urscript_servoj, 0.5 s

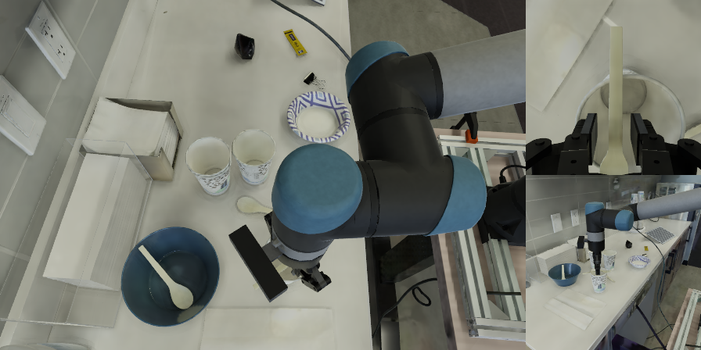R joints -173 -77 93 -106 -90 -31, 551 200 132, -1 0 -100, 61 -79 0, 26. Camera 591 331 685, 3 -46 -89, -100 -7 0
servoj([-3.0222, -1.3466, 1.6219, -1.8439, -1.5718, -0.5338])
rq_move(177)

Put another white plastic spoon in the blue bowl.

servoj([-3.0235, -1.3441, 1.6219, -1.8440, -1.5710, -0.5343])
rq_move(254)
